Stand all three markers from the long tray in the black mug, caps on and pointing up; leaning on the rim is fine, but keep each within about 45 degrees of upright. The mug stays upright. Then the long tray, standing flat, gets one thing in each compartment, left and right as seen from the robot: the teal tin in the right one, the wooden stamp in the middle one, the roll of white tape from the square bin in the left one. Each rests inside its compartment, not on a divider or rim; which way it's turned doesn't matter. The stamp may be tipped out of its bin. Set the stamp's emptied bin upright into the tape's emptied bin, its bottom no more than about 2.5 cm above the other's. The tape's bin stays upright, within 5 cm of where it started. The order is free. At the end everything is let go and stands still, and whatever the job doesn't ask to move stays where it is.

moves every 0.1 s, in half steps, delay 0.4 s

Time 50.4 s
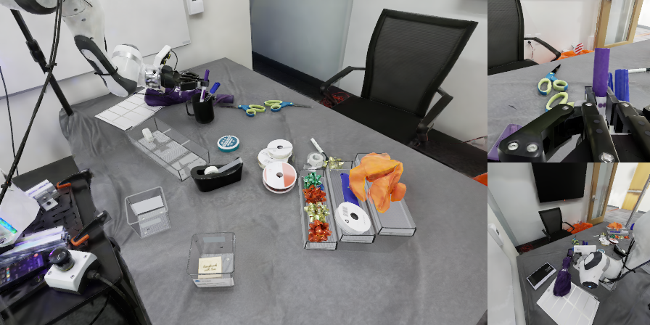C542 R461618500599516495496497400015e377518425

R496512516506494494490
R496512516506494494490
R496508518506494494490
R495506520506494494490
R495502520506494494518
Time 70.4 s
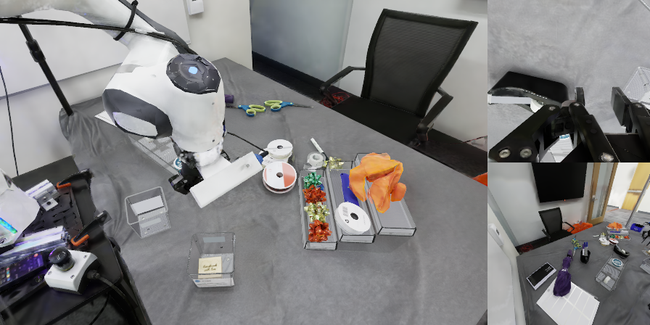C542 R471621364484593532419506442034e387486344

R564512412512540518500
R564516408513542520500
R563520404513542520500
R556522413511538520500
R552538425513540522500
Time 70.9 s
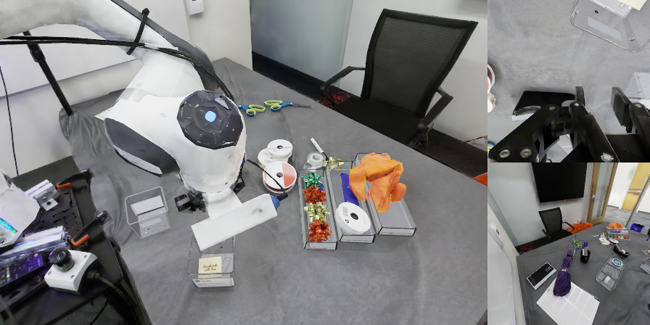C542 R479619348483588544408502461034e392493335

R546550437513544522500
R541568455513542522500
R535580467511538520500
R529584475506526516500
R523582481502518514500
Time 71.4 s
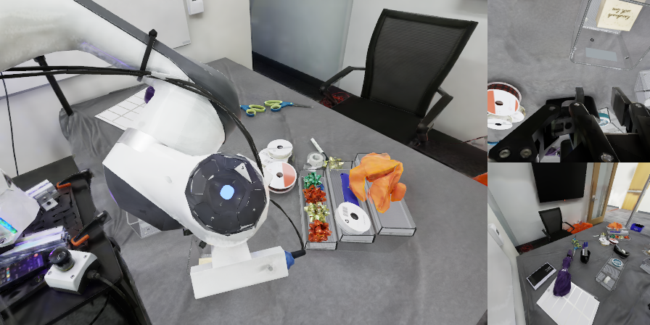C542 R486618335486583555402496481034e396501327

R521566481500514510500
R519560480498510508500
R519556478496510506500
R519556478494510506500
R517554478494508504500
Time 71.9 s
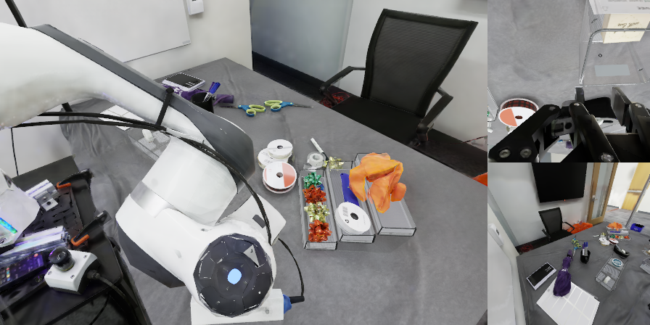C542 R488628332488577563401489495034e401510321

R515554476492508504500
R515556476492508504500
R515552476492508504500
R513552476492508504500
R513550476492508504500
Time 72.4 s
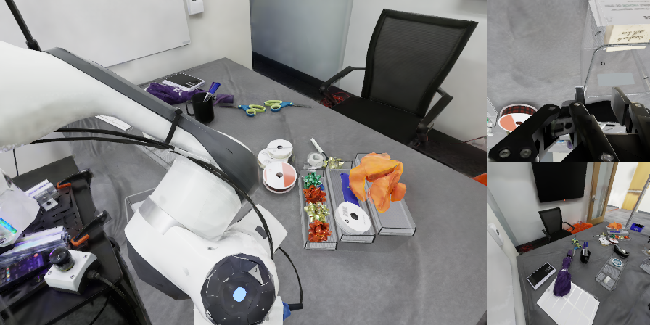C542 R489632333488576564401488495034e402513320

R513546476492506502500
R515542476492506502500
R515540476492506502500
R515538476492506502500
R515538476492506502500
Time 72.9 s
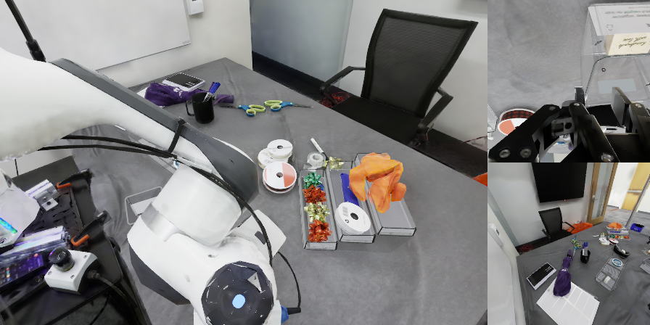C542 R488635333488576564401487496034e403515319

R515538476492506502500
R513534480492506502500
R508524486494504504500
R506512492
R502502496
R500496498
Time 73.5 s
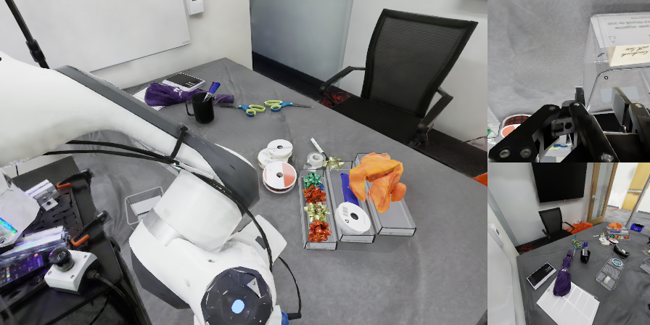C542 R489638331489577563401488498034e404516319

R496494498
R492496498
R492496498
R492496500
R492496502
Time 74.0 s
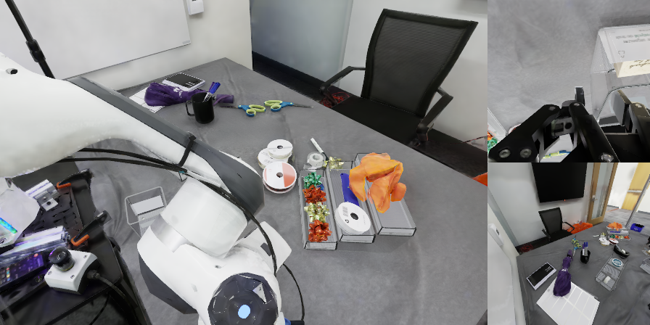C542 R491641330490578562401486500034e405518319

R494496502
R494494502
R494494502
R494494502502500500466
R494494502502500500466
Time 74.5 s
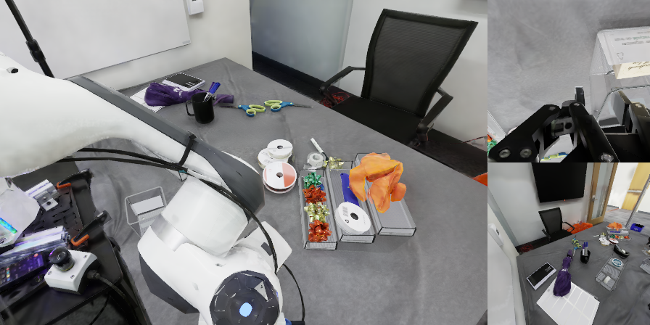C542 R491641330489578561401486500034e405518319

R494494502502500500469
R494494502502500500479
R496496502502500500488
R498496502
R498496502
R500496502
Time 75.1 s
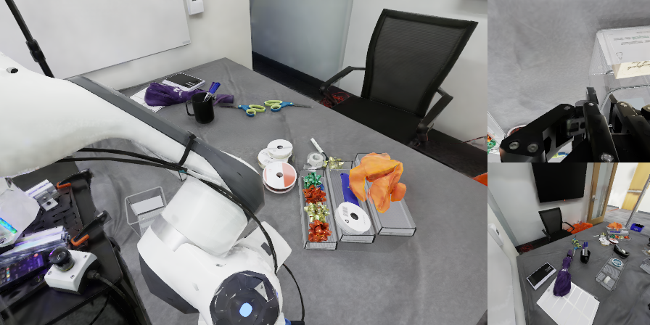C542 R490641330489578561401486500008e405518319

R502496502
R502498502
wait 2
R496468502496500498498
R492436504492500498498
R475400519478504499498
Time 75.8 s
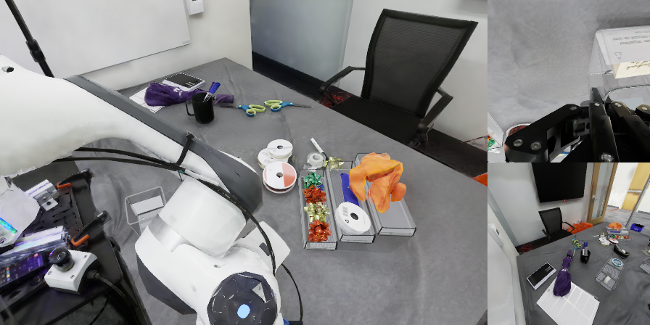C542 R490640330488578562401486500003e404517320

R461376535466510501498
R441380554454516503498
R428394570444520504498
R414412578438524504498
R408424578436524504498
R410442570440524502498
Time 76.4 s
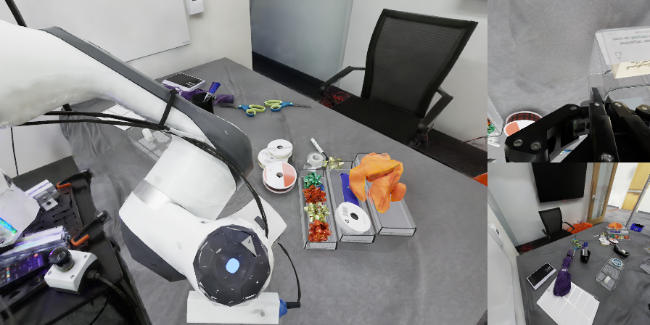C542 R488627333489582557401486502003e399507325

R418454562446524503498
R435466546454522501498
R445480547458522501498
R453490549460520501498
R459496553464520501498
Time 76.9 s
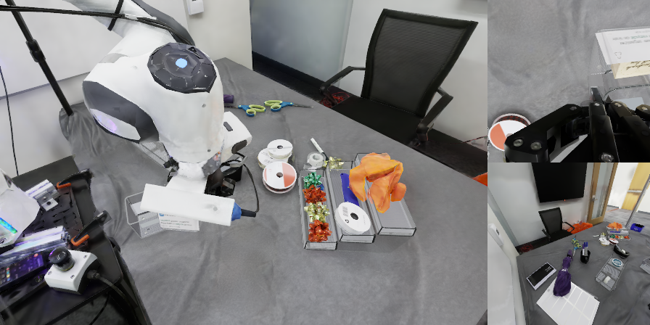C542 R474612349488595529403483518003e383484345

R460498561464518501498
R462496567464520501498
R464496567464518501498
R460492571464518505498
R456490571464518507498
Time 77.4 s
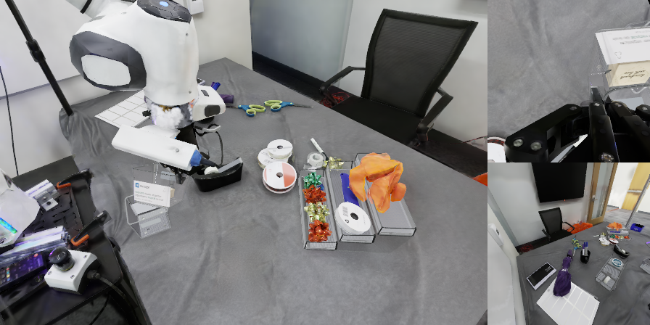C542 R461609360484599506407483533003e372478356

R460490567466518505498
R462492571466518505498
R464494573466518507498
R468496575466518507498
R476504583470516509498
